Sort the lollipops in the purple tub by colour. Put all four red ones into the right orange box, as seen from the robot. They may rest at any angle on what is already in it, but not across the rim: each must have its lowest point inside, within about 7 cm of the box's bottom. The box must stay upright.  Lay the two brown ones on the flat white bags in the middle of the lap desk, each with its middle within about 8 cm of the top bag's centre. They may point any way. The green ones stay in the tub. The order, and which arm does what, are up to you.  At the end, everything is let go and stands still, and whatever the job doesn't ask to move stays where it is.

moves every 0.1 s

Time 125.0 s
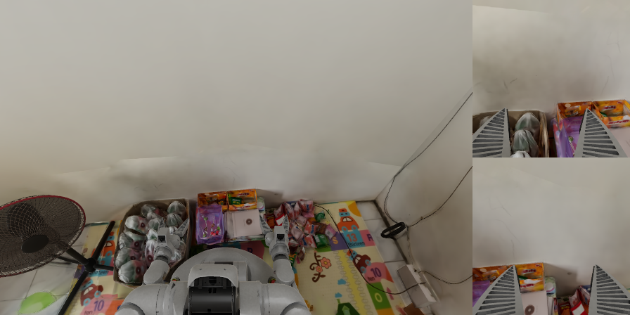C550 R548778384501536593600500499119e531754222 L425783383501539592600499499119e417753221

L508511504495505503460
L516522508489511506460
L519524511487514508460
L518521513488514509460
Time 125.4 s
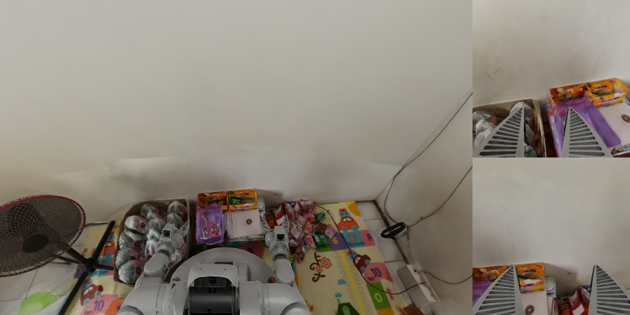C550 R548778384501536593600500499119e531754222 L431792385510553584599505485055e407761235

L517519513488514509468
L517520512488514508492
L515519512492515507500
L508510508492508506500
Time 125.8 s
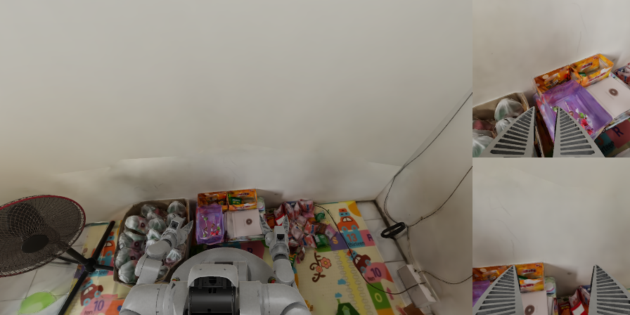C550 R548778384501536593600500499119e531754222 L438800388520565574593510465034e392765257

L506511506489507507500e420450572
L507517507485509510500e417434595
L507522509481514513500e423424615
L502524510478517516500e433414628
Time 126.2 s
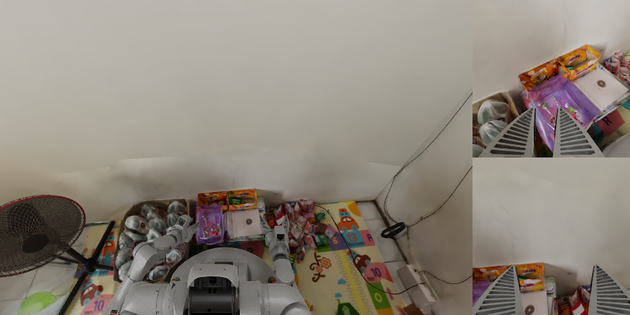C550 R548778384501536593600500499119e531754222 L448806388527571565588509454034e378757274

L494524513477518519500e447406635
L483522517477517521500e463401633
L472517524479515522500e481400624
L468511531482513521500e498404610
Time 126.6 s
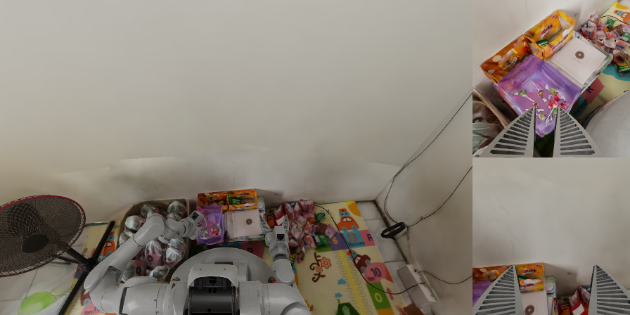C550 R548778384501536593600500499119e531754222 L455817386528588539573507432034e370737308

L473506533484513518500e512410598
L481503533485514516500e525415590
L487501532486514514500e536420583
L488494532492510511500e530437559
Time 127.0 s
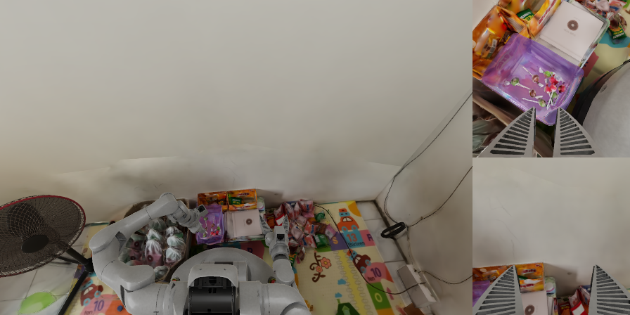C550 R548778384501536593600500499119e531754222 L452825387518597515560502420034e376717334

L494490532494509509500e534450548
L505488531496508505500
L510496517495508504500
L505499507496505503500
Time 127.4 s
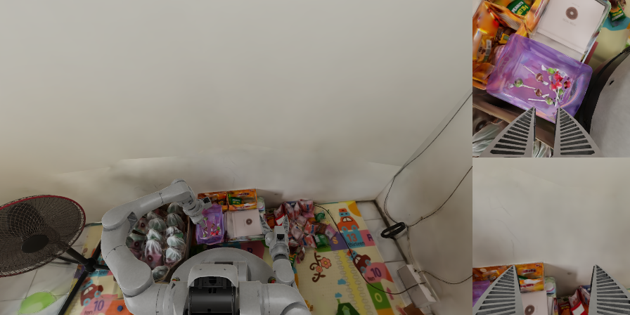C550 R548778384501536593600500499119e531754222 L453824395512599506551499414034e388704348

L505500505497504502500e521479515
L503503504496504503500e523476515
L508496512498504501500
L508497511499504501500
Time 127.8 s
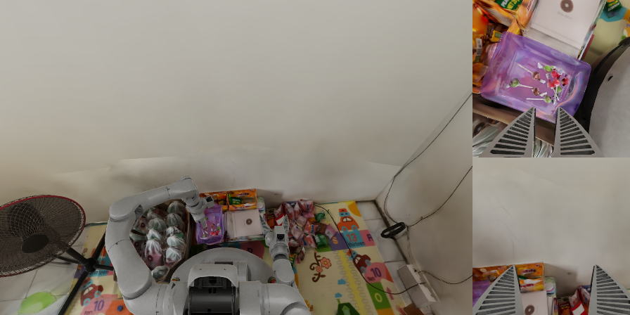C550 R548778384501536593600500499119e531754222 L453826395508600499546495411034e397698354

L506501506497504502500
L506502505497505502500e530481512
L506500506498504501500e524480509
L507493511
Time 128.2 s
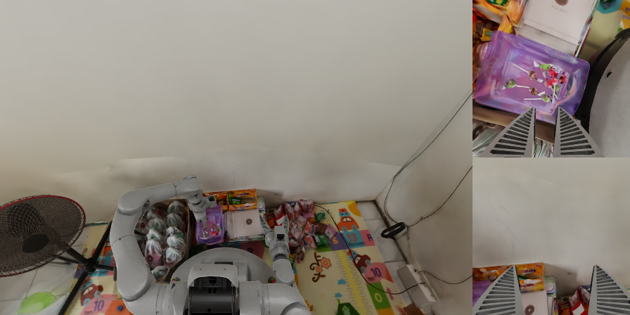C550 R548778384501536593600500499119e531754222 L455827395505600494542492409034e405693357

L504496506
L501499502
L501499502
L501499502
hold
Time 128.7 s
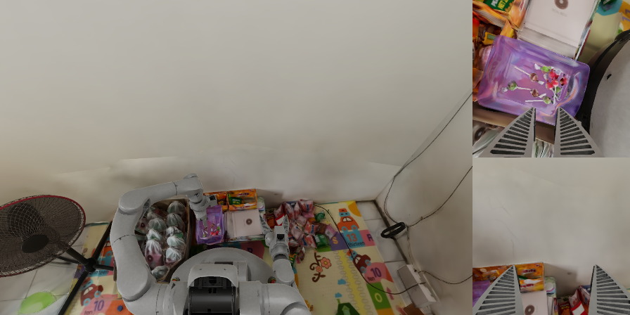C550 R548778384501536593600500499119e531754222 L455827396505600494541493409034e406693357

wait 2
L504513506502492501500
L508527512503485502500
L502525500500489502500
L502526499499489502500e515514504
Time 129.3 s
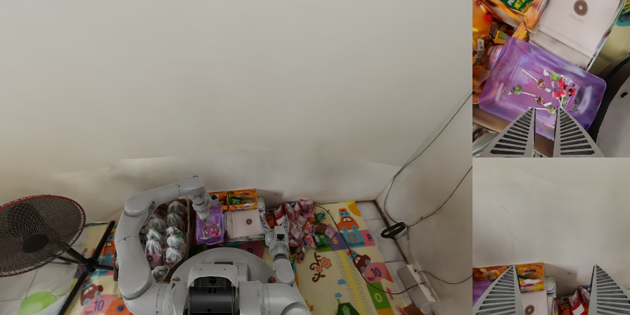C550 R548778384501536593600500499119e531754222 L458834400505600499555496416034e409700358

L506529507501484502500e521516505
L507519509502490501500
L508519505501491501500
L508521507502489501500
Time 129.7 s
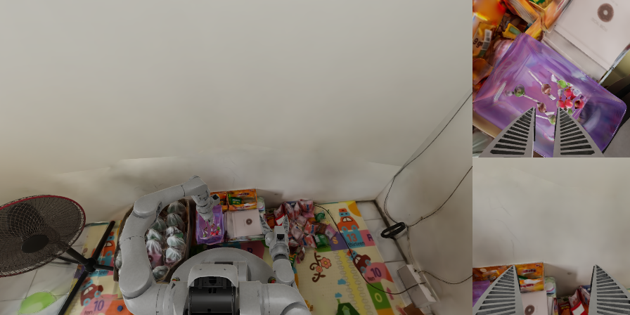C550 R548778384501536593600500499119e531754222 L460842405502600502568500427034e415705359

L508523504501489501500
L505515500500494500500e513503502
L505512501500495500500e513500502
L506507508502494500500
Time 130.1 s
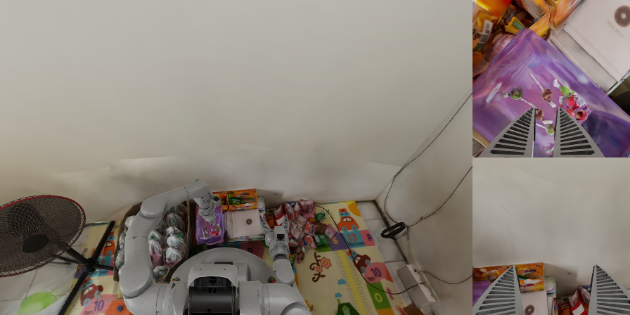C550 R548778384501536593600500499119e531754222 L461848406501600504575502434034e420709360

L505508506502494500500
L504509501500495500500
L504508500500496500500e511502501
L504507500500497500500
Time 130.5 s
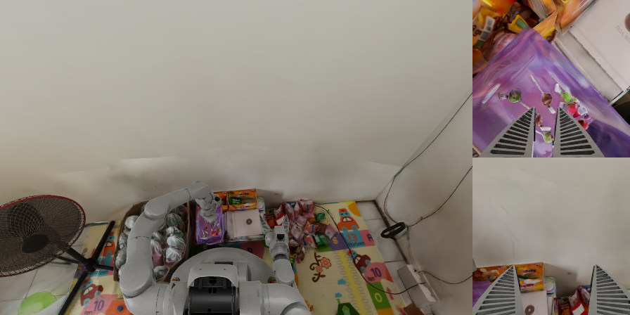C550 R548778384501536593600500499119e531754222 L463851407501600505579502439034e423711360

L503503504501497500500
L503503503501497500500
L503505501500497500500
L503505500
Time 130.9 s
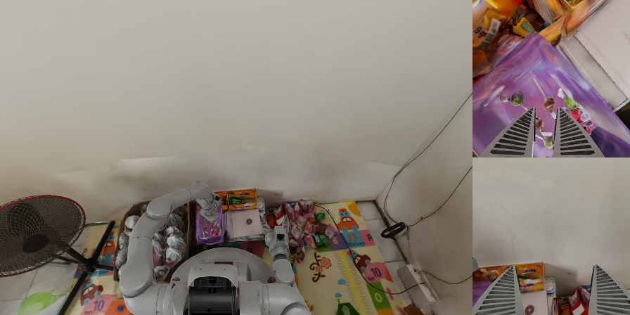C550 R548778384501536593600500499119e531754222 L463852409500600506581504442034e425711360

L503503498
L502502497
L501501498
L501501498
L502501498
L501501498
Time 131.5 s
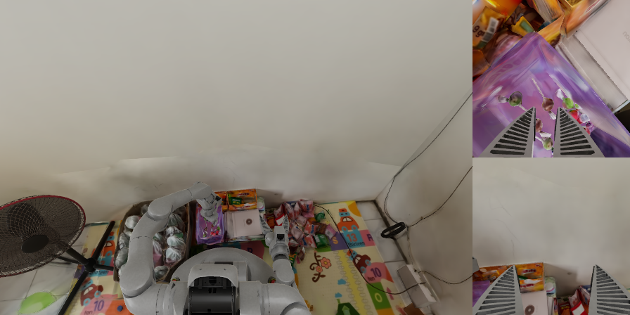C550 R548778384501536593600500499119e531754222 L463853408500600506581503442034e426712360

hold
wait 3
L501511501
L501522502
L500523502
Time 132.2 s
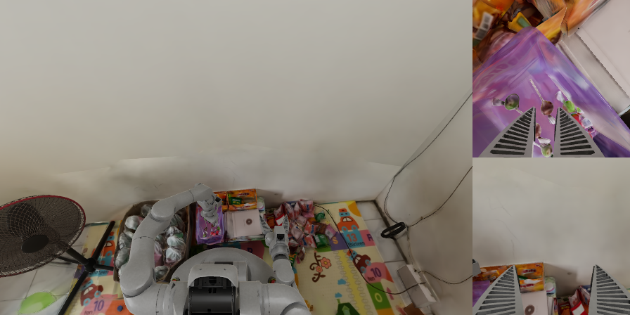C550 R548778384501536593600500499119e531754222 L464858409501600505582502442034e429715359

L501517501
L500512501
L499510501
L498506501500500501475
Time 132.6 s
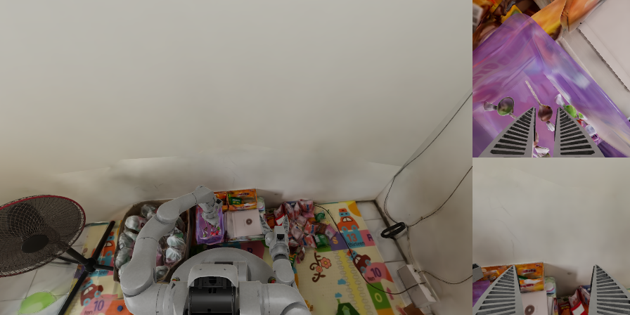C550 R548778384501536593600500499119e531754222 L464863409501600505582502442028e434718358

L498502501501500501475
L498500500501500501487
L498500500500500500487
L498500501500500500487
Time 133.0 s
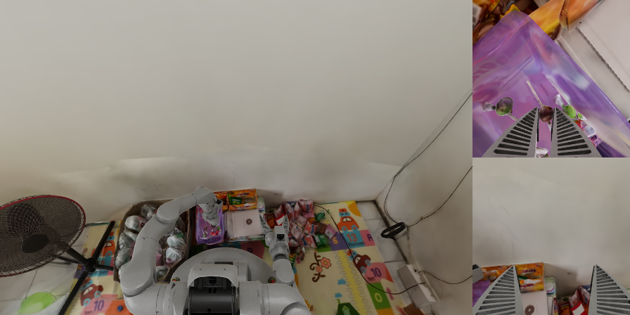C550 R548778384501536593600500499119e531754222 L465863409501600505582502442022e433717358

L497490501
L497479500
L499463497499501499490
L497454495
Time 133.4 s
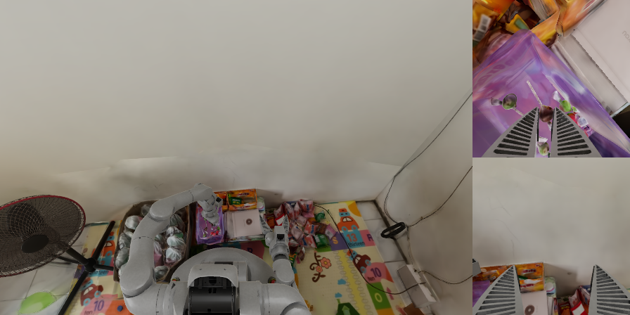C550 R548778384501536593600500499119e531754222 L465853408501600505581502442022e425712359

L495447493500503498490
L494445490500506496490
L493447490499506495490
L493451491499505496490
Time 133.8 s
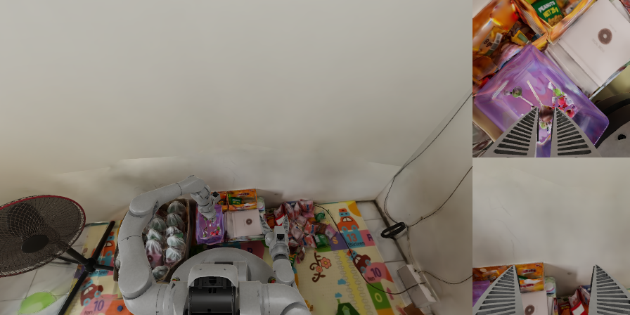C550 R548778384501536593600500499119e531754222 L464833404507600504577497437022e411701359

L496471494499503498490
L497488498
L499497498
L499499498
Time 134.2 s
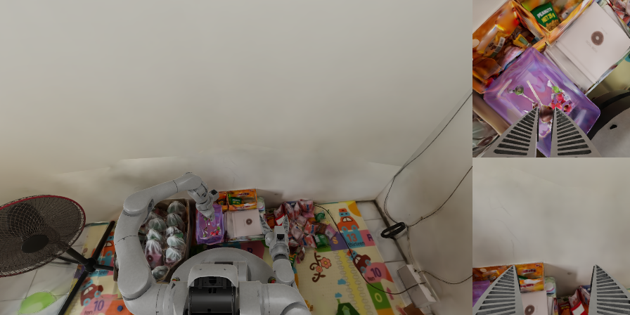C550 R548778384501536593600500499119e531754222 L463828404509600504576496435022e408698358

L499499497
L499499498
hold
hold
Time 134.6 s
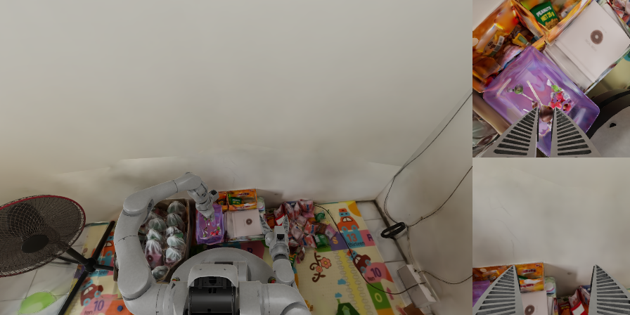C550 R548778384501536593600500499119e531754222 L463828403508600504576496435022e408698358

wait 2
L515502500502500499490
L530504501503500497490
L533505500503500497490
L533506500503499497490
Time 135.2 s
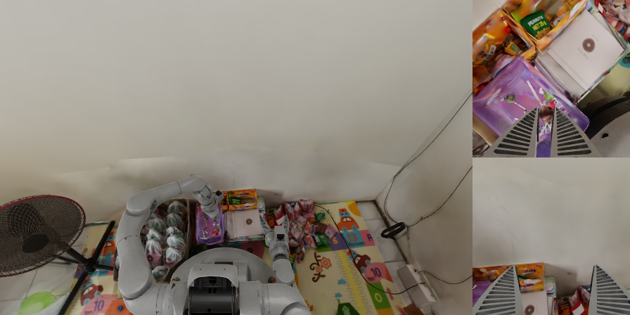C550 R548778384501536593600500499119e531754222 L472829403511599507576496435022e410699359

L537506501504499497490
L537506500504500497490
L538507499504500497490
L539507500504500497490
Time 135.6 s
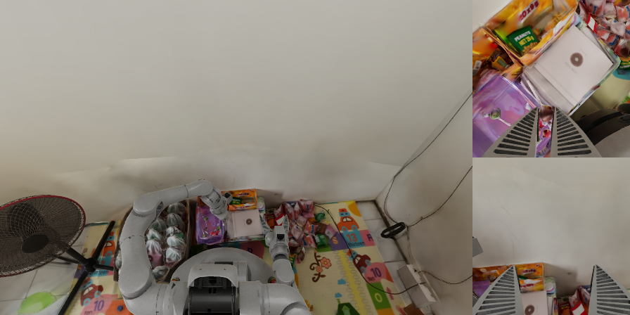C550 R548778384501536593600500499119e531754222 L486831404514598513576497435022e416703360

L538506499503500497490
L537507500503500497490
L537508501504499497490
L535508502504499497490
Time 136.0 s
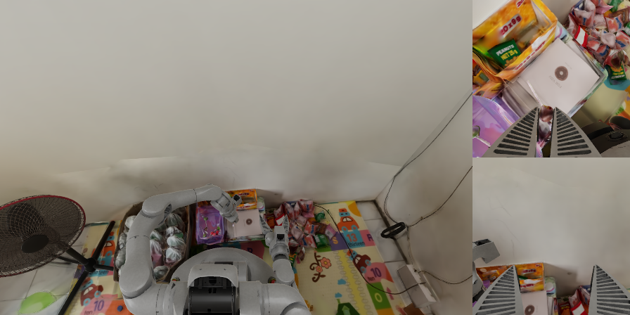C550 R548778384501536593600500499119e531754222 L500834403518597517576497435022e423707360

L533514502503499498490
L532520504503500498490
L528520502e522521496
L522525501e522523495
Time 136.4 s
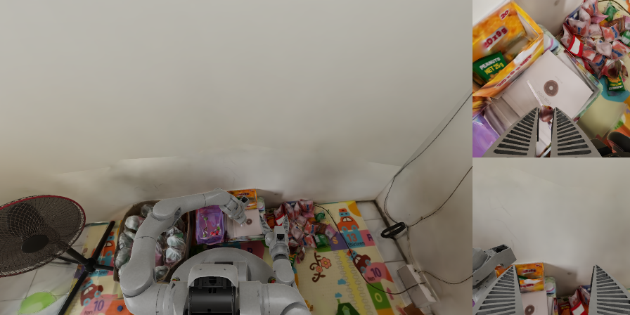C550 R548778384501536593600500499119e531754222 L512840406521596521576498435022e432712359

L516532498500500500490
L513531498
L510517500
L508513501
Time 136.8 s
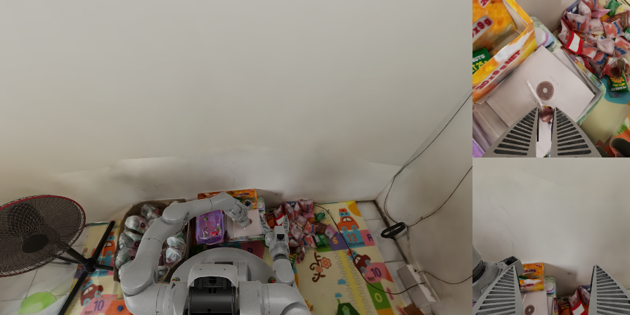C550 R548778384501536593600500499119e531754222 L516849406520596520576498435022e440718357

L506515502
L506516502
L506513502
L505510502
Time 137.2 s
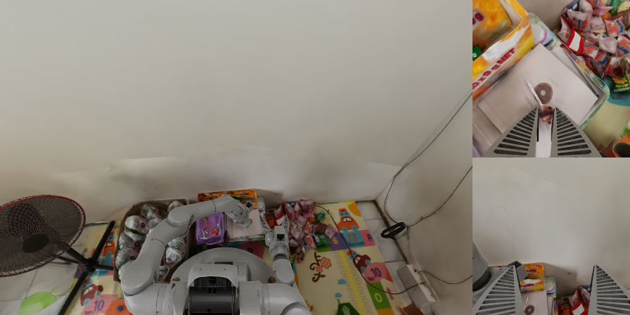C550 R548778384501536593600500499119e531754222 L518854406520596520576498435022e445720356

L504508502
L503507502
L503507501
L503507501
